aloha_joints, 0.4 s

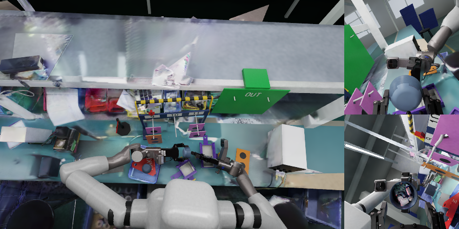R joints -21 47 -15 -105 86 30 59, 269 -87 214, 22 92 33, 40 22 -89, 69. L joints -68 60 109 -116 -31 -33 -7, 277 -34 231, 3 -100 -3, -91 -2 -42, 60. Camera 77 54 1222, 39 -1 -92, 2 -100 2
[-1.185, 1.045, 1.906, -2.032, -0.533, -0.569, -0.121, 0.86, -0.374, 0.813, -0.255, -1.837, 1.505, 0.531, 1.034, 0.98]

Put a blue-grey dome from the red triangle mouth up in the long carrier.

[-1.185, 1.045, 1.906, -2.032, -0.533, -0.569, -0.121, 0.68, -0.345, 0.762, -0.283, -1.880, 1.513, 0.531, 0.952, 0.99]
